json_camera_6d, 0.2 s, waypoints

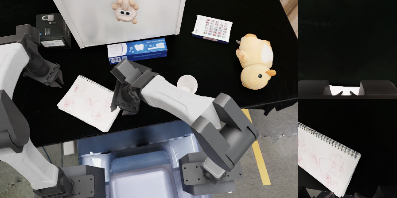R -108 45 805, -43 20 88, 88 29 37, 40. L -323 -54 843, -7 28 96, 42 -86 29, 12. Camera 830, -2 -32 -95
{"right": {"position": [-0.108, 0.045, 0.805], "rotation": [0.178, -0.936, 0.303, 0.884, 0.288, 0.368], "gripper": 0.040}, "left": {"position": [-0.323, -0.054, 0.843], "rotation": [-0.906, -0.419, 0.055, 0.416, -0.863, 0.287], "gripper": 0.012}}

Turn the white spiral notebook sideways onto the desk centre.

{"right": {"position": [-0.113, 0.053, 0.804], "rotation": [0.222, -0.924, 0.312, 0.878, 0.329, 0.348], "gripper": 0.039}, "left": {"position": [-0.323, -0.054, 0.856], "rotation": [-0.891, -0.444, 0.093, 0.451, -0.844, 0.292], "gripper": 0.011}}
